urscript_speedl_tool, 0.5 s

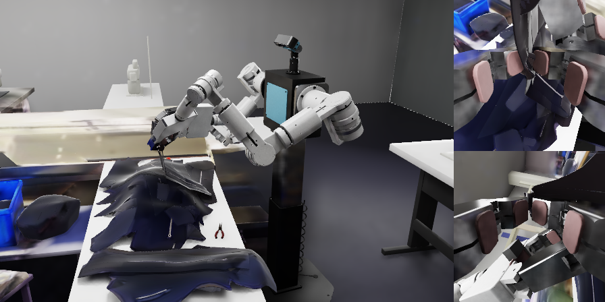R -298 465 1629, -76 -14 -63, -20 98 2, 13. L -293 571 1637, -43 64 64, 76 -13 64, 14. Camera 879, 0 34 94, 100 0 0

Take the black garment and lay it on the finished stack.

speedl(in_tool([0.023, 0.000, -0.027, 0.01, 0.04, -0.02]), a=5) # right
rq_move(134) # right
speedl(in_tool([0.003, -0.004, -0.007, 0.02, 0.00, 0.02]), a=5) # left
rq_move(220) # left
